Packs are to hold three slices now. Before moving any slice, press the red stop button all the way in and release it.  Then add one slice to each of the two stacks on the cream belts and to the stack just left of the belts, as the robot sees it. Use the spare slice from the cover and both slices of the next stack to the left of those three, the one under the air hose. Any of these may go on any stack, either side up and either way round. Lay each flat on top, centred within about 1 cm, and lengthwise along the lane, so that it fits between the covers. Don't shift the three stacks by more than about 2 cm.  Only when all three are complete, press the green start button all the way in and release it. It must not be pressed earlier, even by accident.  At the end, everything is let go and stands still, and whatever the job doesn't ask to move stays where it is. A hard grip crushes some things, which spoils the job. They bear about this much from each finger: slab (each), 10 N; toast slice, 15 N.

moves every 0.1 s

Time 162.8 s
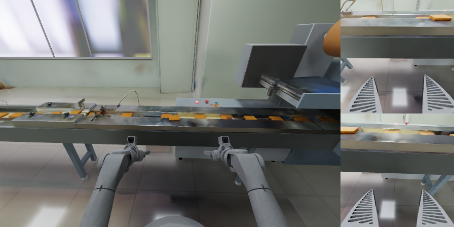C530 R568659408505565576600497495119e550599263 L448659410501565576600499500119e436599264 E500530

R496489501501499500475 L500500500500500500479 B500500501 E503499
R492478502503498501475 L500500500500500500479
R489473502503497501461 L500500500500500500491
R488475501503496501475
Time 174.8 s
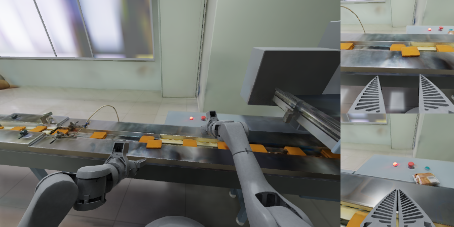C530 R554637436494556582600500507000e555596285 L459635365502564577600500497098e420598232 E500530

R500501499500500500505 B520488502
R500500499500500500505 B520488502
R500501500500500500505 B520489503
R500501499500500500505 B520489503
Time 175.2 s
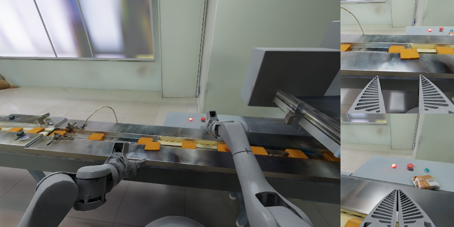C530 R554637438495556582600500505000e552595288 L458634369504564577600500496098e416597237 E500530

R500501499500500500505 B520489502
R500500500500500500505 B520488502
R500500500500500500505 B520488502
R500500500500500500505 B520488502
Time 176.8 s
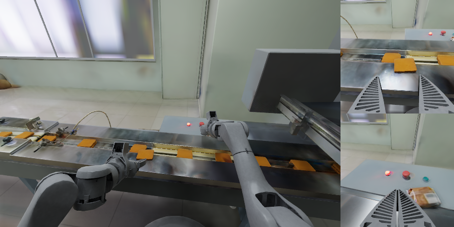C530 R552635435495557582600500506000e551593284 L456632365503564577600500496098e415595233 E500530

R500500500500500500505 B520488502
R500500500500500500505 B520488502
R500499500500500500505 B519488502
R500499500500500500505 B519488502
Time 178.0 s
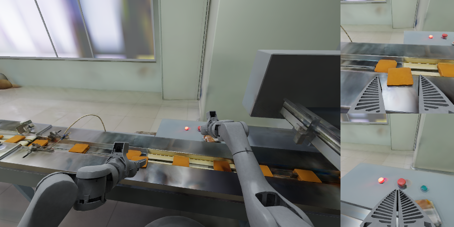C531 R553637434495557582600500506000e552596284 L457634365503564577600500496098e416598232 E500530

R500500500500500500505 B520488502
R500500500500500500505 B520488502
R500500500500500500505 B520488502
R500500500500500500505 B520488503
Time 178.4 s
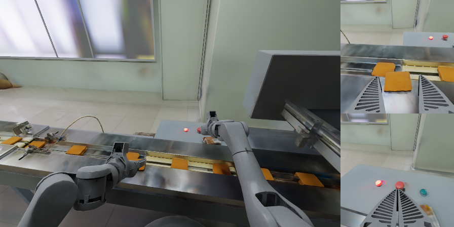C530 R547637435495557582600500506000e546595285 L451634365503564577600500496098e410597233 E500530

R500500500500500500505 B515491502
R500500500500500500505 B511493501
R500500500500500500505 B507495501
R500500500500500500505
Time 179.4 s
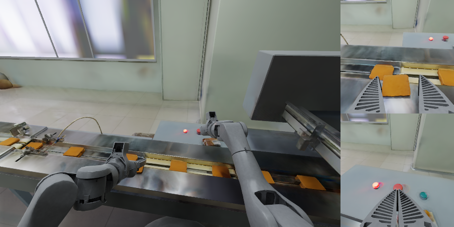C530 R551639437495557582600500505000e549594287 L455634366504564577600500496098e413598234 E500530

R499509531502500500505
R499509536503500500505
R499509529502500500505
R500508521502500500505
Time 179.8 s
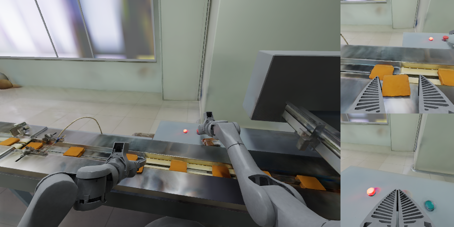C530 R551645448495556583600500506000e549589295 L455634366504564577600500496098e413598234 E500530

R500507514502501500505
R500508509501501500505
R500503505501500500505
R502499503501500500505
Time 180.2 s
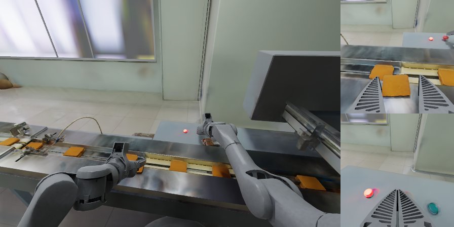C530 R551648451496555583600500505000e549587297 L455634366504564577600500496098e413598234 E500530

R502497502501500500505
R502498502500500500505
R502498502500500500505
R502498501500500500505
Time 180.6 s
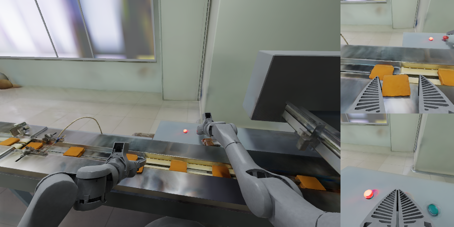C530 R551648451496555583600499506000e549587298 L455634366504564577600500496098e413598234 E500530

R501500500500500500505
R501500500500500500505
R501500499500500501505
R500500499500500501505
R500501499500500500505
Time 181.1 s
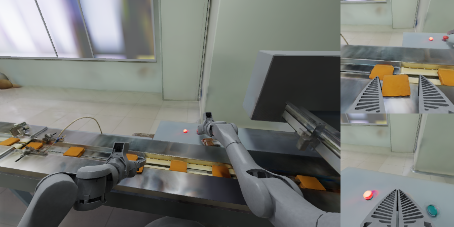C530 R551647452496555584600500506000e549587298 L455634366504564577600500496098e413598234 E500530

R499502499500500500505
R499504499500500500505
R499505499500501500505
R499503500500500500505
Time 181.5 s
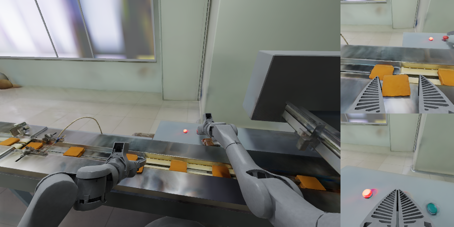C530 R551649451496555583600500505000e549587297 L455634366504564577600500496098e413598234 E500530

R498503500500500500505
R499503501501500500505
R499501502501500500505
R499501501501500500505
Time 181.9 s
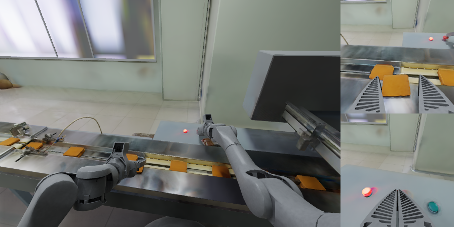C530 R551650451496555583600499505000e549587297 L455634366504564577600500496098e413598234 E500530

R499500501500500500505
R499501501500500500505
R499501501500500500505
R499501501500500500505
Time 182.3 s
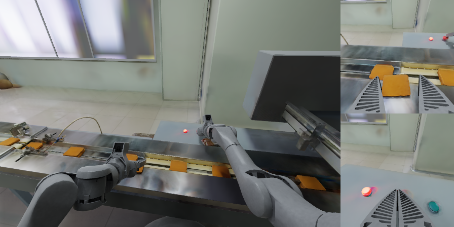C530 R551651451496555583600499505000e549587298 L455634366504564577600500496098e413598234 E500530

R499501501500500500505
R499501501501500500505
R499501501501500500505
R499501500500500500505
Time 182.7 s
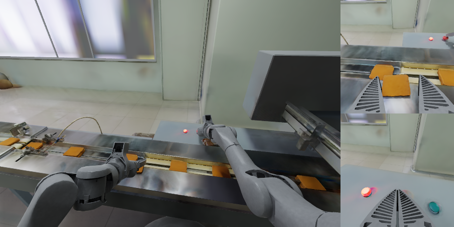C530 R551651452496554584600499505000e549587298 L455634366504564577600500496098e413598234 E500530

R499503499500500500505
R499504499500500500505
R499504499500500500505
R499504499499500500505
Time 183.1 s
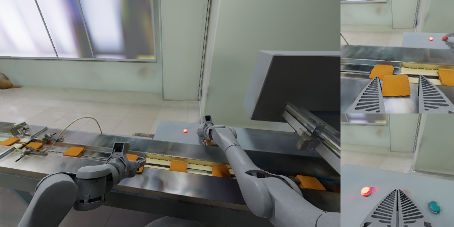C530 R551652452496554584600499505000e549586298 L455634366504564577600500496098e413598234 E500530

R499504499499500500505
R499505499500500500505
R500500500500500500505
R500500500500500500505
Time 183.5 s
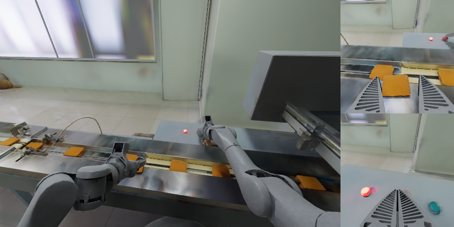C530 R551652452496554584600499505000e549586298 L455634366504564577600500496098e413598234 E500530

R500501500500500500505
R500502499500500500505
R500502499500500500505
R500502499500500500505
R500487496500500500505 L497510505498501500500
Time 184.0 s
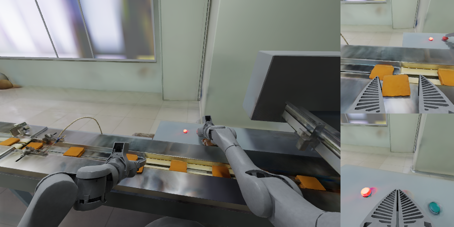C530 R551651452496554584600499505000e549587297 L455635366504565576600500495098e413597235 E500530

R500473493499500500505 L495519510495501501500
R507467481499501500505 L494522513495501501492
R514467471499502500505 L496521514496501500492e484492521
R526481453499503500505 L498519513e480489516
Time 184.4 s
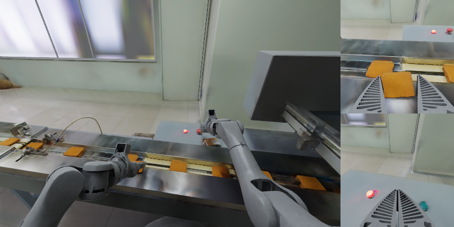C530 R555638444498554584600500503000e550592290 L454644370505569572600499494089e410597241 E500530

R533491442498504500505 L495514514
R537500434497504500505 L498511510
R536500434497504500505 L498508507
R536501434497504500505 L499504504
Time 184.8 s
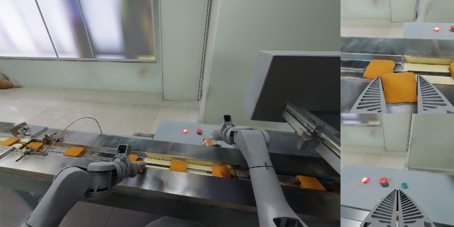C530 R569634419503556583600500497000e554602272 L453648373505570572600500494089e407595243 E500530

R534500435498504500505 L499500503e492494503
R530500443498503500505 L499499502e491494504
R525501451498503500505 L499499502
R516501467498502500505
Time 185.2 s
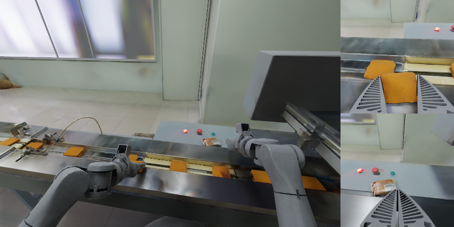C530 R581633399507558582600500492000e557606258 L453648373504569572600500494089e405593244 E500530

R509501479499501500505
R504500491500500500505
R501501496500500500505
R500499500500500500505
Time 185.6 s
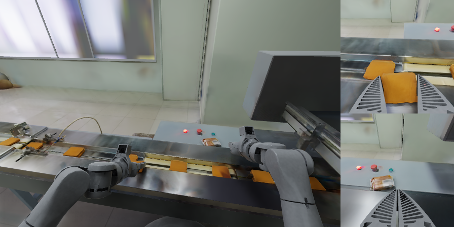C530 R582634395507558581600500492000e558606254 L453648373504569572600500494089e405593244 E500530

R500498501500500500505
R500498501500500500505
R500498501500500500505
R500498501500500500505
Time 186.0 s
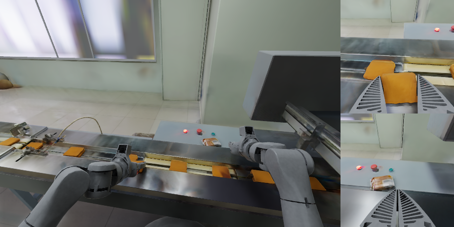C530 R582634395507558581600500492000e558606255 L453648373504569572600500494089e405593244 E500530

R500499501500500500505
R500499501500500500505
R500500500500500500505
R500500500500500500505
R500500500500500500505
R500501500500500500505 L500500500500500500493
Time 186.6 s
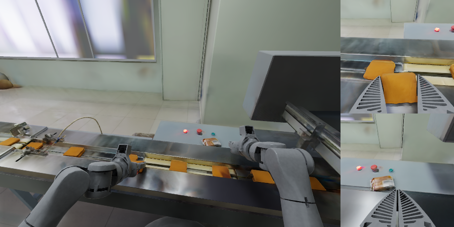C530 R582634395507558581600500492000e558606255 L453648373504569572600500494088e405593244 E500530

R500501500500500500505 L500500500500500500493
R500500500500500500505
R500500500500500500505
R500501500500500500505
R500501500500500500505
R500500500500500500505
R500500500500500500505
R500501500500500500505
R500501500500500500505
R500500500500500500505 L504490501
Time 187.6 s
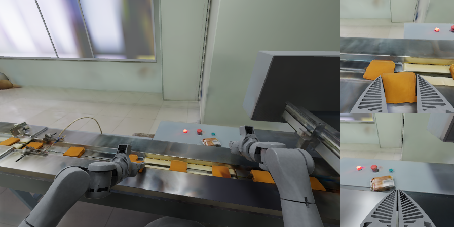C530 R582634395507558581600500492000e558606255 L453648373504569572600500494084e406594245 E500530

R500500500500500500505 L509480502500501500500
R500500500500500500505 L528484508500504500500
R500500500500500500505 L544493513501505500500
R500500500500500500505 L548498514500505500500
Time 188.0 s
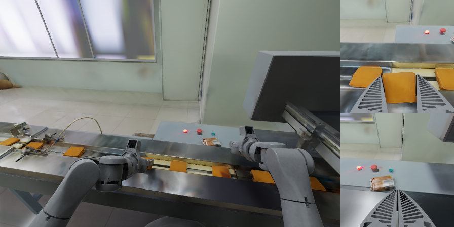C530 R582634395507558581600500492000e558606255 L467644375509570571599499489084e411597252 E500530

R500500500500500500505 L540498515501504501500
R500500500500500500505 L528498512501503501500e511503522
R500500500500500500505 L516498509
R500500500500500500505 L507498506
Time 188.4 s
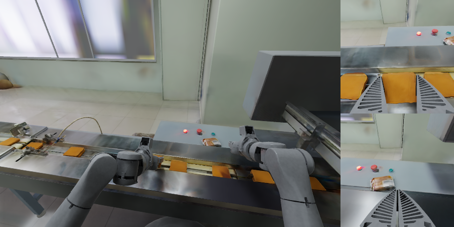C530 R582634395507558581600500492000e558606255 L477644379511569571599500485084e416599259 E500530

R500501500500500500505 L503499503
R500501500500500500505
R500500500500500500505
R500500500500500500505
R500500500500500500505 L514500500
R500500500500500500505 L529501499
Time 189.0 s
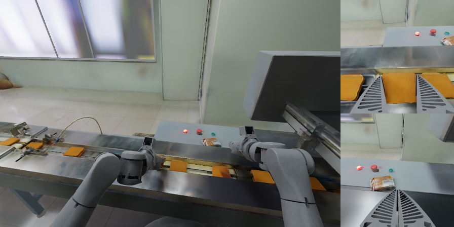C530 R582634395507558581600500492000e558606255 L481644379511569571599500485084e420600261 E500530

R500500500500500500505 L548500499
R500500500500500500505 L558499500
R500500500500500500505 L555497500
R500501500500500500505 L545497501e546508503
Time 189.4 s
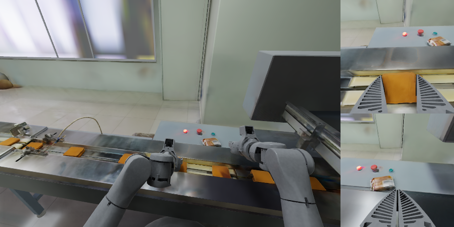C530 R582634395507558581600500492000e558606255 L502644378510569572599501486084e433603265 E500530

R500501500500500500505 L529505502e535507495
R500500500500500500505 L523515496
R500500500500500500505 L510518496
R500500500500500500505 L504516498
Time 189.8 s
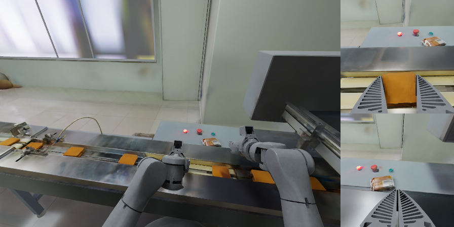C530 R582634395507558581600500492000e558606255 L510648378511569572599500485084e441605264 E500530

R500500500500500500505 L500511498499501500513e506503491
R500500500500500500505 L499506498499501500513e507503491
R500500500500500500505 L501504496499500500509
R500501500500500500505 L500502497
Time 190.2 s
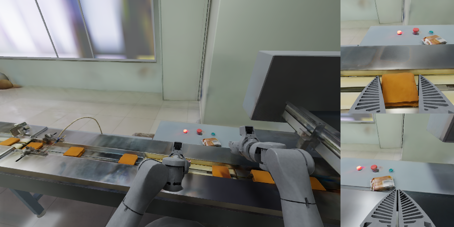C530 R582634395507558581600500492000e558606255 L510649378511569572599500485096e443605263 E500530

R500501500500500500505 L499502498
R500500501500500500505 L498502499
R500500501500500500505
R500500500500500500505
R500500500500500500505
R500500501500500500505
R500500501500500500505
R500500500500500500505 L497488499
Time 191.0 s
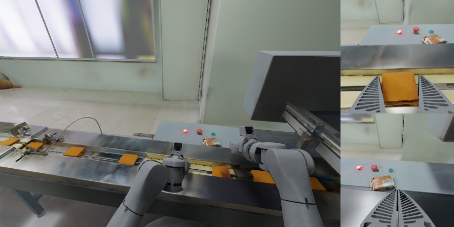C530 R582634395507558581600500492000e558606254 L509649378511569572599500485096e443605262 E500530

R500499501500500500505 L494475498
R500500501500500500505 L477479499501500500500
R500500500500500500505 L460489502e482501485
R500500500500500500505 L443499503501499500500e467499481
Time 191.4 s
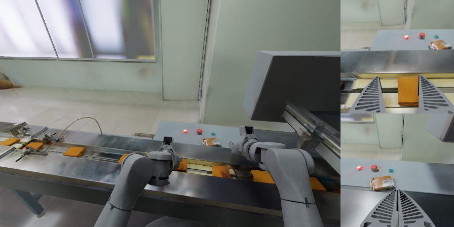C530 R582634395507558581600500492000e558606255 L496642379510568573599500487096e438605259 E500530

R500500500500500500505 L436502503502499500500
R500501500500500500505 L433503504502499500500
R500501500500500500505 L433502505502499500500
R500500500500500500505 L435502505502499500500
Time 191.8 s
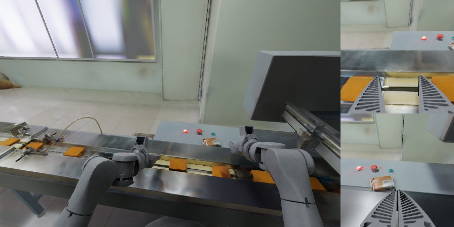C530 R582634395507558581600500492000e558606255 L468642382508565575599500490096e420601252 E500530

R500501500500500500505 L434503505
R500501500500500500505 L434503504501500500500e447469484
R500500500500500500505 L434504504e450466485
R500501499500500500505 L431504505
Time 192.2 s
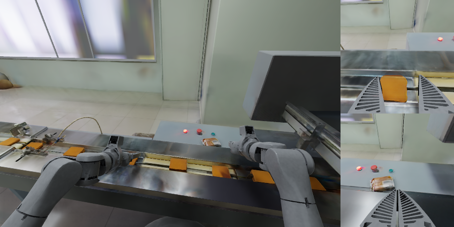C530 R582634395507558581600500492000e558606255 L440641385507564577600500490096e401590246 E500530

R500501499500500500505 L432504505
R500501500500500500505 L432504505
R500500500500500500505 L432505505
R500500500500500500505 L430505506
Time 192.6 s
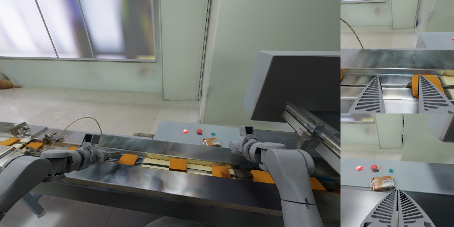C530 R582634395507558581600500492000e558607254 L413642388508564576599500490096e390578243 E500530

R500500500500500500505 L428504506
R500500500500500500505 L428503507
R500500500500500500505 L429503507
R500500500500500500505 L427502508
